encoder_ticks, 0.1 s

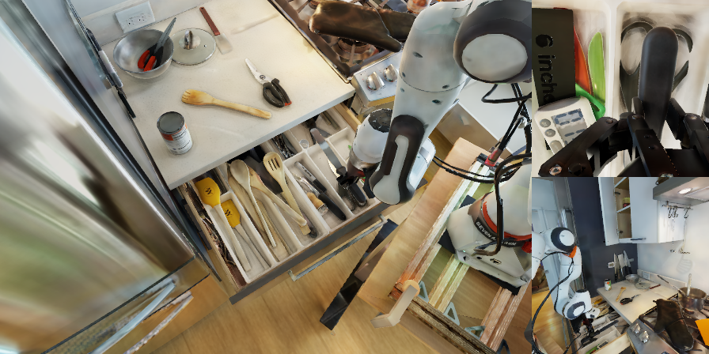R joints 7 32 -2 -159 1 193 22, 329 21 -86, 1 -2 -100, 31 95 -2, 28. Camera 247 537 880, 28 -34 -90, -77 -63 0
2126,2412,2028,234,2057,4245,2295,28

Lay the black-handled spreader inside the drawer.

2110,2453,2042,249,2053,4288,2300,0
